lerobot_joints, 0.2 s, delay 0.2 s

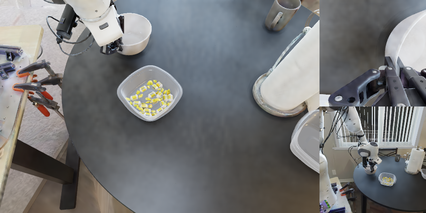R joints 11 13 3 -145 51 162 -9, 467 119 77, 12 28 -95, 39 87 31, 9. Camera 560 -374 587, 4 46 -89, 100 -7 1
{"j1.pos": 11.1, "j2.pos": 12.9, "j3.pos": 3.2, "j4.pos": -145.0, "j5.pos": 51.5, "j6.pos": 162.1, "j7.pos": -9.1, "grip.pos": 10}

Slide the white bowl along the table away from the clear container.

{"j1.pos": 18.5, "j2.pos": 12.4, "j3.pos": 5.5, "j4.pos": -143.5, "j5.pos": 47.2, "j6.pos": 164.6, "j7.pos": 4.9, "grip.pos": 0}
